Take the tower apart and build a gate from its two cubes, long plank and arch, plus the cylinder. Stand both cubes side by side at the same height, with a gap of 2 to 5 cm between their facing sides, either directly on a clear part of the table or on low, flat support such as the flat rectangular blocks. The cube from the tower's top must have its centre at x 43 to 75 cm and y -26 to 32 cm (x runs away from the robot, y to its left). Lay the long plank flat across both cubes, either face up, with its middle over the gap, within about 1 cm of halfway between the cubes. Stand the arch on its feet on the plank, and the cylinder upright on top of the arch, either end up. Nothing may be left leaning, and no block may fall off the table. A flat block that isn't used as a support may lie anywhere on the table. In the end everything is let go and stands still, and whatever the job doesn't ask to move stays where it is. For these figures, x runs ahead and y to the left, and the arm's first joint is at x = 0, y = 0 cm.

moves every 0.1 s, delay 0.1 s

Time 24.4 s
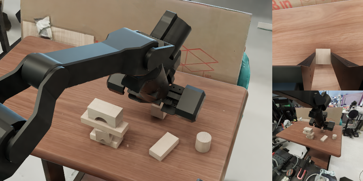C541 R512643406519586548589506454027

R501502499
R501502499
R500502500
R500502500499500500520
R500501499499500500520
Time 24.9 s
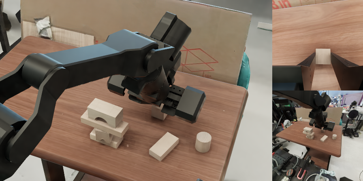C541 R513643406519586547589506454042

R500501499500500500512
hold
hold
hold
hold
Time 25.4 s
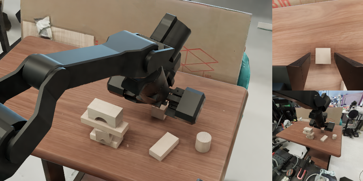C541 R513644406519586547589505454046

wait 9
R497490496499500500509
R494480491499499500509
R487468480498495499506
R480463472497491497500
R478466470495486496500
